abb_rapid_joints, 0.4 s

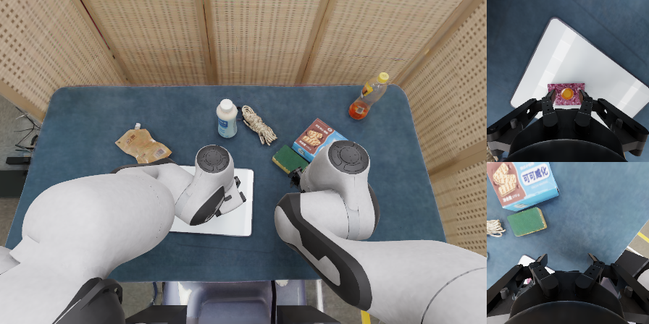R joints 10 -7 -3 -155 0 149 21, 403 -201 135, 0 0 -100, -86 -52 -1, 85. L joints -14 20 -10 -140 10 159 72, 431 41 30, -1 1 -100, -50 87 1, 52. Camera 230 -12 877, 36 -2 -93, 0 -100 3
T_ROB_R: MoveAbsJ [9.6,-6.8,-3.0,-155.2,-0.4,148.9,20.8], vmax, fine, tool0;
T_ROB_R: g_MoveTo 84.8;
T_ROB_L: MoveAbsJ [-14.1,20.5,-10.1,-139.8,10.1,159.0,72.0], vmax, fine, tool0;
T_ROB_L: g_MoveTo 51.8;

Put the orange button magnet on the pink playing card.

T_ROB_R: g_MoveTo 85.0;
T_ROB_L: MoveAbsJ [-12.3,14.2,-12.4,-140.8,6.4,154.5,74.3], vmax, fine, tool0;
T_ROB_L: g_MoveTo 52.0;
